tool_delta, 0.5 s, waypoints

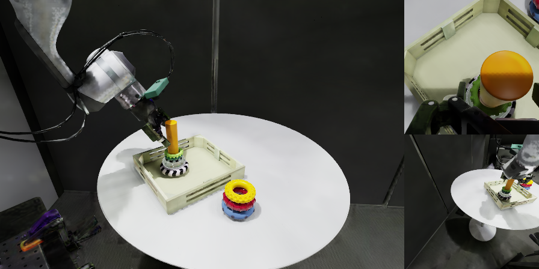R -105 397 690, 61 79 -7, -13 1 -99, 82. Camera 531, 0 48 88, 100 0 0

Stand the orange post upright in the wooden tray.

R505500402499500500506
